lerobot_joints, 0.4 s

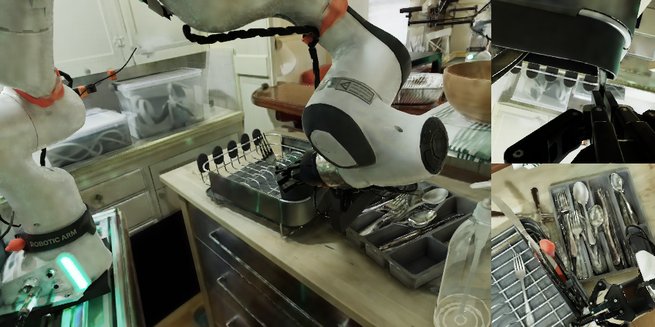R joints -48 31 15 -108 35 89 -162, 459 -105 183, -14 88 -45, -94 -27 -23, 8. Camera 180 -647 504, 31 85 -43, 92 -39 -11
{"j1.pos": -48.1, "j2.pos": 31.0, "j3.pos": 14.7, "j4.pos": -108.3, "j5.pos": 35.0, "j6.pos": 88.6, "j7.pos": -162.3, "grip.pos": 9}

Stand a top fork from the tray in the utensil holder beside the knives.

{"j1.pos": -48.4, "j2.pos": 31.5, "j3.pos": 15.2, "j4.pos": -107.8, "j5.pos": 34.4, "j6.pos": 88.7, "j7.pos": -161.3, "grip.pos": 0}
